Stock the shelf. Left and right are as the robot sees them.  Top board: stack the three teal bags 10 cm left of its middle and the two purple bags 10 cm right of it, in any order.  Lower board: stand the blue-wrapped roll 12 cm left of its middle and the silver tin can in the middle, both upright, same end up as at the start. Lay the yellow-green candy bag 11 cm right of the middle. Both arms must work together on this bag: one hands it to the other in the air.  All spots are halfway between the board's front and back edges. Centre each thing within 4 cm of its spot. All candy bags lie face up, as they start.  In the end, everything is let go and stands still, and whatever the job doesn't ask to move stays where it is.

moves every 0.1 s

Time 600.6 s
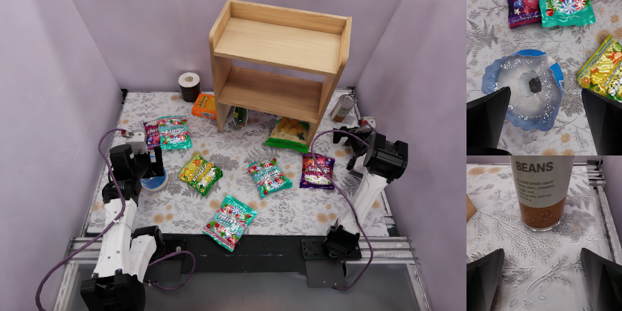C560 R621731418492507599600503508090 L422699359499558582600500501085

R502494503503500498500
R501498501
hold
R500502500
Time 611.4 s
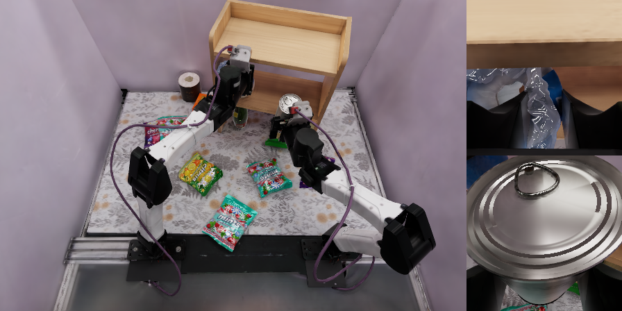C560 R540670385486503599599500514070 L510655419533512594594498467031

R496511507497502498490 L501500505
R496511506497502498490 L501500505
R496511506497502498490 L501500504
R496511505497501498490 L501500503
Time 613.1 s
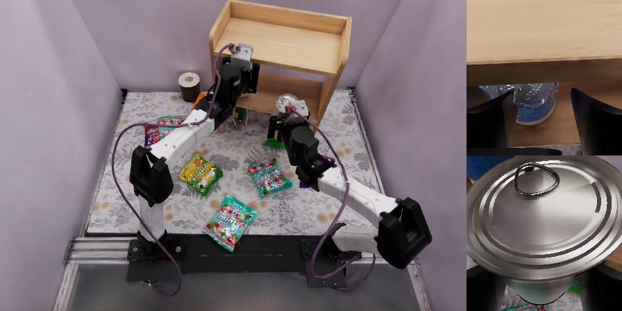C560 R539673386487506599599499513070 L511654421534510593594500465060

L499505499
L499501499501500500500
L499497499503500499500
L499493499505500498500
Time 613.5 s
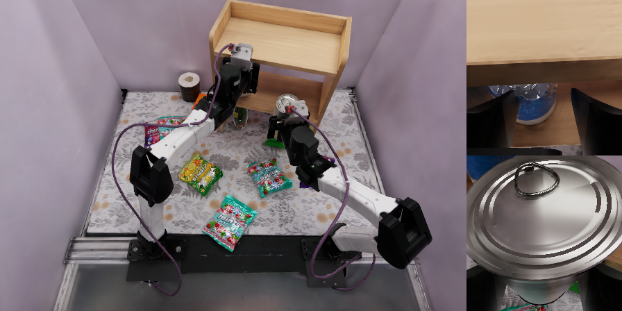C560 R539673386487506599599499513070 L511654421534509593594500465060

L499490499508500497500
L499488498510499497500
L498484496511499496500
L497480495511499496500
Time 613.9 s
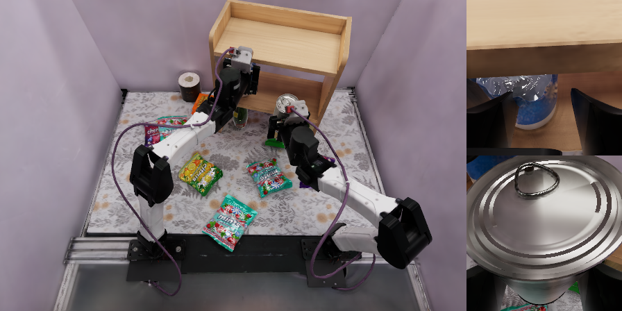C560 R539673386487506599599499513070 L511655422535504594594501465060

L496477494510500496500
L495476492508500496500
L495479491506500497500
L495482488505499497500
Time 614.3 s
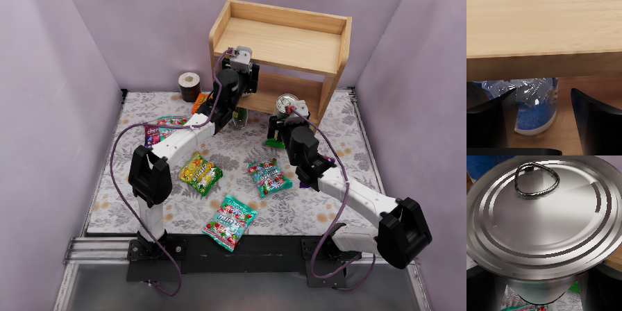C560 R539673386487506599599499513070 L511651421535498594594501465060

L495485486503499498500
R498500499501501500490 L492488479
R497499499 L488487473
R497497500502503500490 L485487462
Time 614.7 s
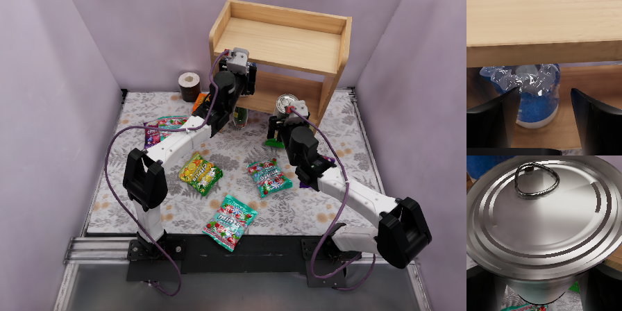C560 R538673386488506599599498513070 L508650417534498594594501466060

R496496500503503500490 L485484454501499499500
R497494500503503501490 L487485456
R498490501505504501490 L482497461497499496500
R499487501506504502490 L476515467492499493500
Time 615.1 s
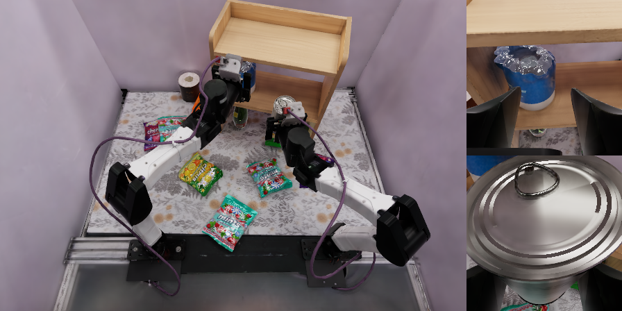C560 R537674386489507599599498511070 L503645405535496593594499465060

R498486502506504502490 L474529472488498492500
R498486502506504501490 L474537475484499489500
R498485502506505501490 L474537477483499487500
R498485502506504501490 L475534481485499488500
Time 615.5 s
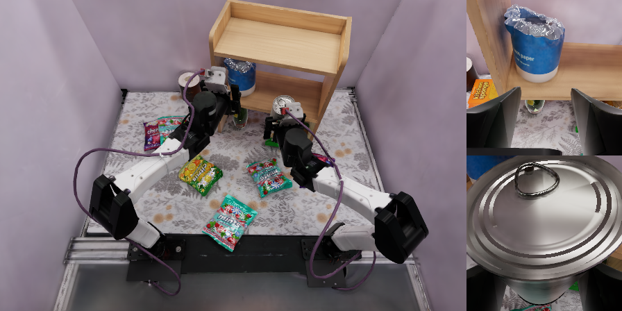C560 R536674386491505600600498509070 L495654397534505594594488467060

R498484502506504501490 L477535480484500487500
R498484502506505501490 L479537479483501486500
R499485502506504500490 L483535481484501487500
R498486503506504500490 L482538480484501486500
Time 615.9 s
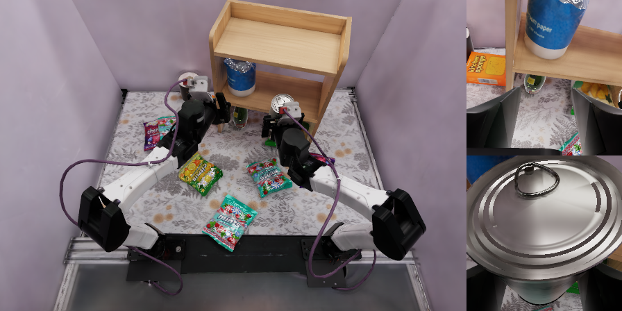C560 R535672387494502600600499506070 L488661393533513594592475471060

R498487503506504500490 L482539479483501485500
R499487503505504500490 L484537481485501487500
R498487503505504500490 L483537480484500486500
R498487503505504500490 L484537479484501485500
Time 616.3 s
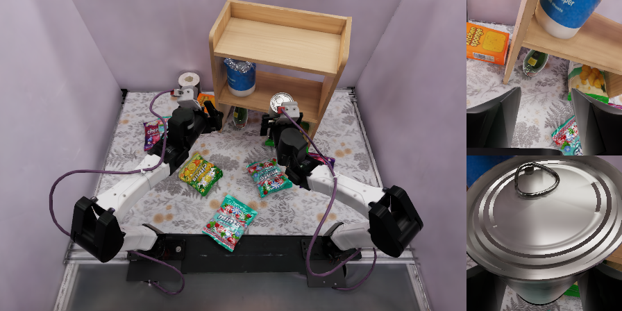C560 R535671388497500600600498503070 L481671389534521591588459477060

R498488503505504500490 L486535480485501487500
R498489504505504500490 L485537479484500487500
R498490504505504500490 L486538478483501486500
R498489504505504500490 L487536479484501487500
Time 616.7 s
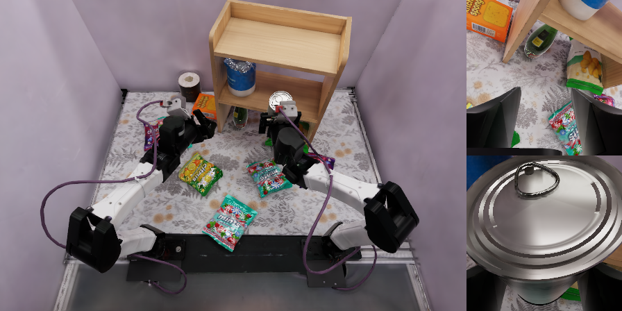C560 R534671389500497600600498500070 L474680384536529589583447484060

R498489505505504500490 L485538478483500486500
R498489506505504500490 L486539476483500485500
R498490505504503500490 L489535477485500487500
R498491506504503500490 L488537476484500487500
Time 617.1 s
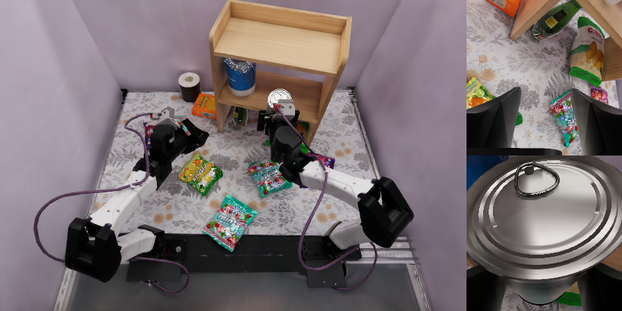C560 R533670391503495600600499497070 L468689379537537585577436494060

R498492507504503500490 L488537475483500486500
R499492506504503500490 L490534478485500487500
R500494519503502499490 L490534477485500488500
R502496531 L494532477485501488500
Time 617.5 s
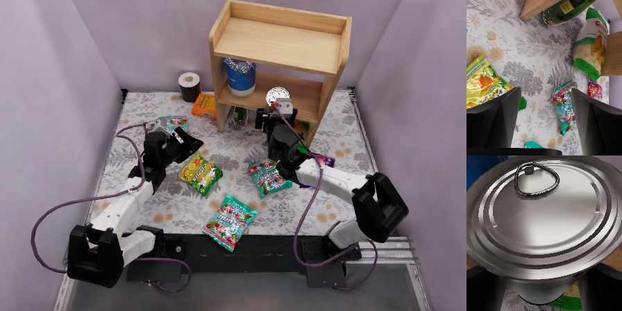C560 R532670395505493600600499495070 L463697374540543581569428504060

R502497542 L492533475485501487500
R503498534 L494527480487500490500
R500502532 L495529478487500489500
R497502533502496500490 L495529477487500488500
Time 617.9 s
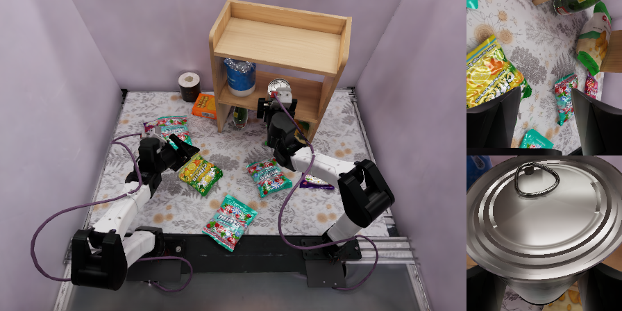C560 R535672406509494599600498491070 L459703370542547577562423513060

R495501539503496500490 L492534474485500487500
R497504544503496500490 L489537472484499486500
R499505542503497501490 L492536471484499485500
R498501533503497501490 L495532472485500486500
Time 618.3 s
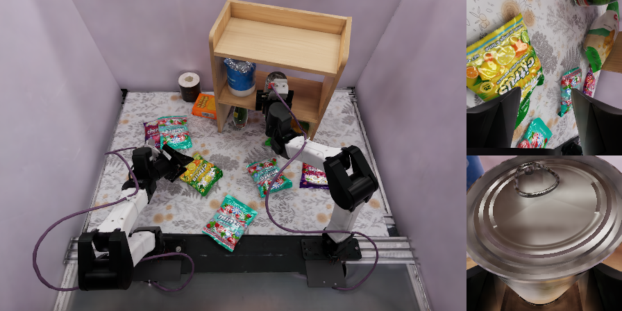C560 R535676418508495600600497492070 L454712365544552573554420525060

R496496524504496502490 L498528473486501487500
R496496517503496501490 L500523476488501488500
R496497514502497501490 L501523477488501489500
R497498512502497500490 L502523477488501490500
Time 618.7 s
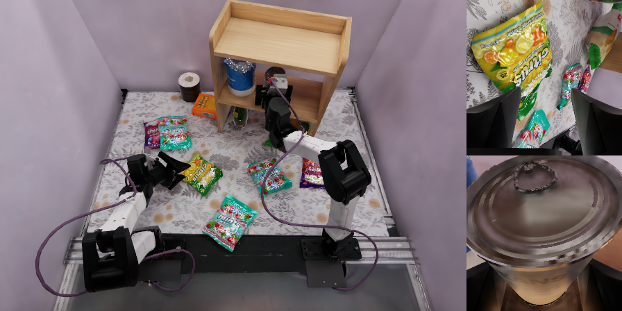C560 R535676426507493600600498493070 L451718360547554570545417533060

R498498510 L502521479489501491500
R498499508 L503520481490501492500
R499499507 L504520482490501492500
R499500506 L504519482491501493500
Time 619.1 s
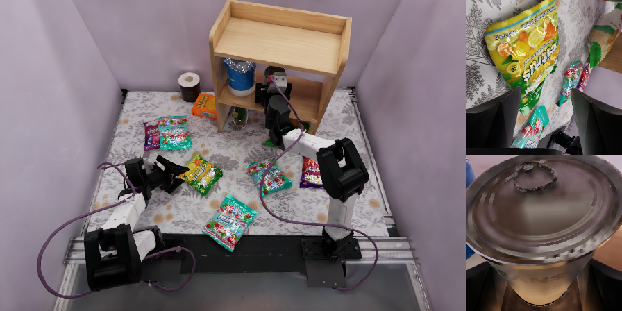C560 R534676428506492600600499494070 L450721358549555568541417538060

R499500506 L504518482491501493500
R500500506 L504517483492501493500
R500500505 L505514485492501494500
R500500503 L506513486493502495500
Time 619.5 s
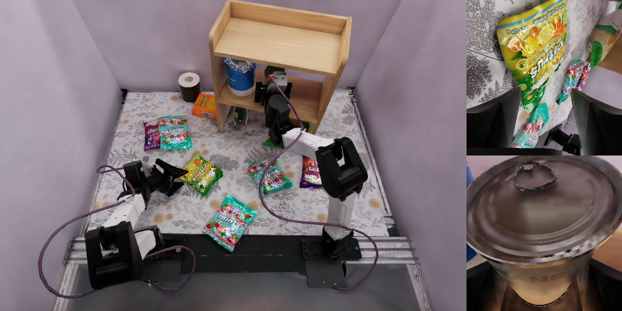C560 R534676429506492599600499494070 L449723356550556566538417541060

R500500502 L506510488494502496500
L506510488494502496500
L506510489494502496500
L506510489494502496500
